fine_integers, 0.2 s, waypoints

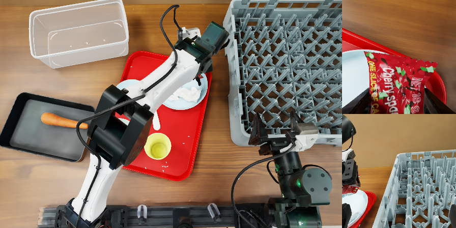R 244 -239 193, 100 8 -5, 8 -99 -11, 95. L 462 -44 80, 48 1 -88, 14 -99 6, 46. Camera 61 27 789, 31 0 -95, -1 -100 0
24372,-23862,19326,-21807,297,-20725,9457,46237,-4395,7993,30093,2326,7661,4640

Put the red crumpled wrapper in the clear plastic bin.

24371,-23861,19354,-21798,295,-20735,9460,46545,-3982,8288,30140,2344,7707,4248
